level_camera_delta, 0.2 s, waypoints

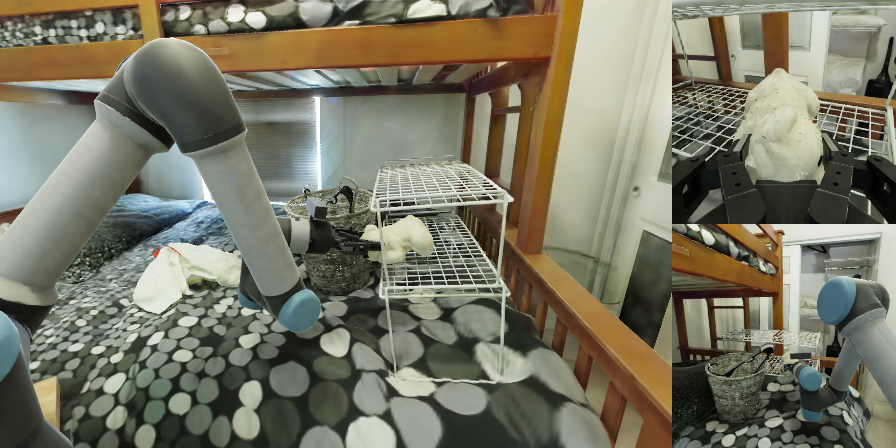R 79 268 731, 95 18 26, 27 0 -96, 57. Camera 502, 0 30 96, 100 2 0

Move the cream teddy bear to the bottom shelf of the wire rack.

R549513496500500499460
